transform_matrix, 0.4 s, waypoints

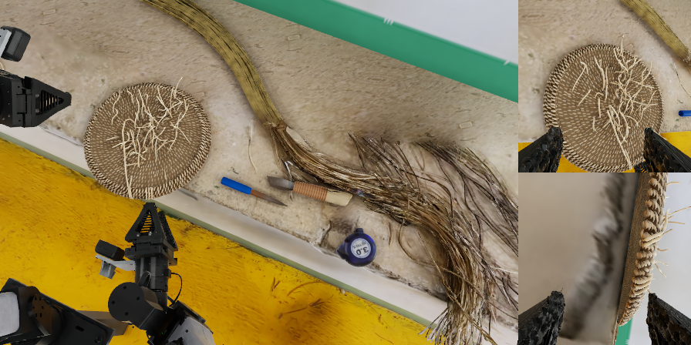R 244 253 -14, 88 46 -10, 4 12 99, 56. L 321 422 176, 61 -32 -73, -4 -93 37, 55. Camera 153 2 749, 30 13 -94, 40 -92 0
right matrix: -0.464 0.044 0.885 0.244 0.882 0.122 0.456 0.253 -0.088 0.992 -0.096 -0.014; gripper: 0.056
left matrix: 0.792 -0.039 0.610 0.321 0.200 -0.927 -0.319 0.422 0.577 0.374 -0.726 0.176; gripper: 0.055

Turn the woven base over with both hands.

right matrix: -0.498 0.004 0.867 0.272 0.867 0.022 0.498 0.280 -0.017 1.000 -0.015 0.011
left matrix: 0.791 -0.040 0.610 0.322 0.199 -0.927 -0.319 0.422 0.578 0.374 -0.725 0.176
